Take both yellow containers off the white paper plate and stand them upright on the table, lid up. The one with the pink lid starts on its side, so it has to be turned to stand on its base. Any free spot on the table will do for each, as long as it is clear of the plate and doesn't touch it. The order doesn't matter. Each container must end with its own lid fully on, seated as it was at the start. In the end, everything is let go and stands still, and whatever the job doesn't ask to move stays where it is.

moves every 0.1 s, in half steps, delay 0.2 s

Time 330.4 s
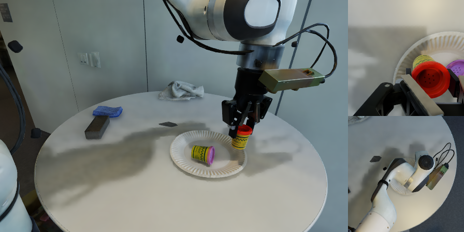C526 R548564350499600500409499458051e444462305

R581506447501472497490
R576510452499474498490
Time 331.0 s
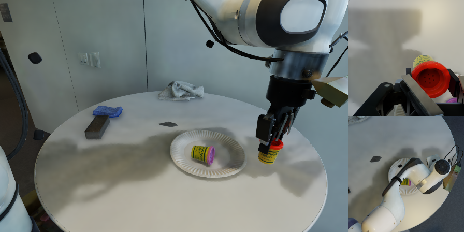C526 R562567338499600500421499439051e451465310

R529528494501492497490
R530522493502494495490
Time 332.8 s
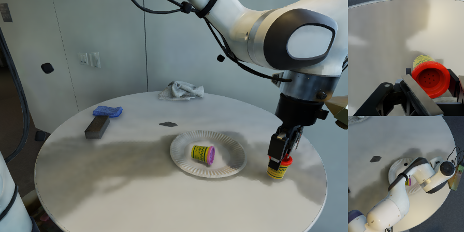C526 R567575336499600500425500434051e456468314

hold
hold
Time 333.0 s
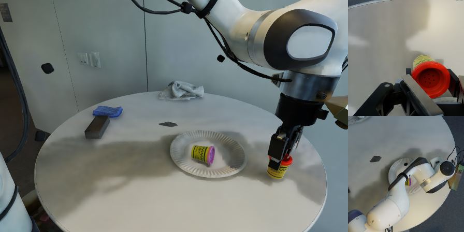C526 R567575336499600500425500434051e456468315

hold
R499506498
R500512500
R498518501
R498520501
R497520499
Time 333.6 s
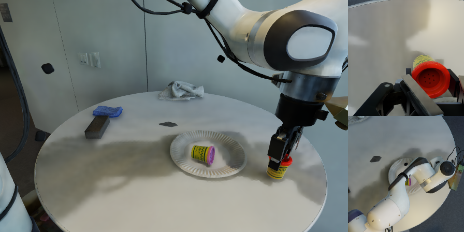C526 R567575336499600500425500434051e456468315

R497520499
R497514499
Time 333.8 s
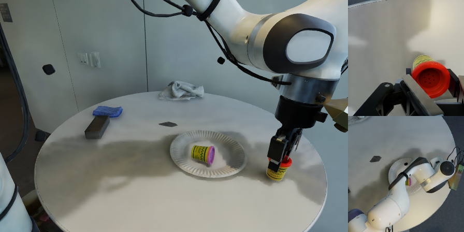C526 R567577336499600500425500434051e457468315

R495510498
R495506498
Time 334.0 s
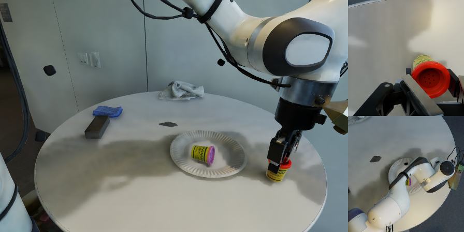C526 R567578336499600500425499434051e457469316

R495504498
R493504499
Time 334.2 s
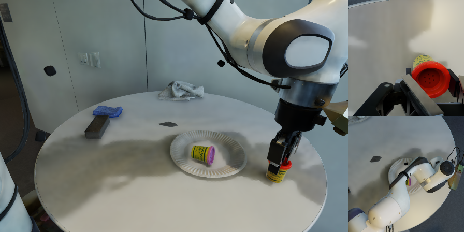C526 R568578336499600500425500434051e458469316

R493504499
R493504499
R493504499
R493504499
R493504499
R493504499
R493504499
R493504499
R493504499
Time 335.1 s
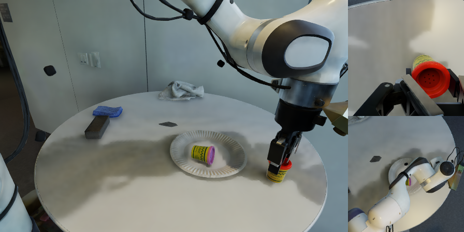C526 R568578336500600500425500434051e457469316

R493504499
R493504499
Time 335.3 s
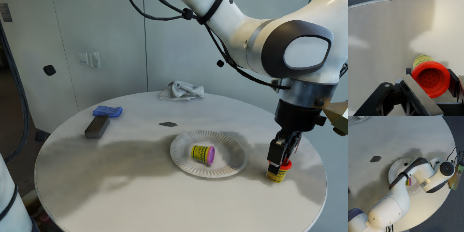C526 R568578336500600500425500434051e457469316

R493504499
R495504498498500501525
R495504498498500501525
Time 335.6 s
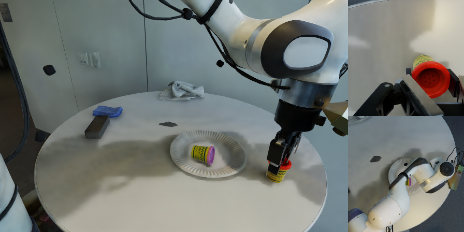C526 R567578336500600501425501434051e457468316

R495504498498500501525
R502498499498500501517
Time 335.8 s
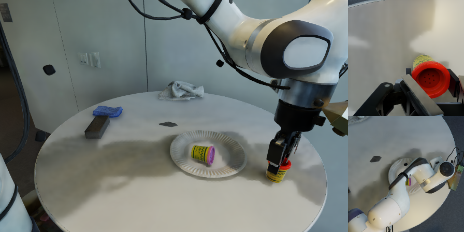C526 R566579336499600501425500434057e457468315

R512488501498500496509
R516484501
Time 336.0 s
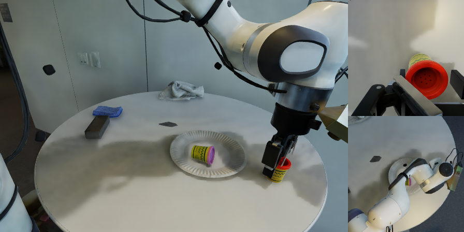C526 R565580336498600500425499434070e457468316

R514484502
R512486501
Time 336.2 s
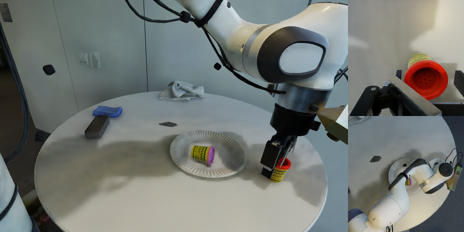C526 R565580336499600500425499434075e457468316

R509490500
R504494498
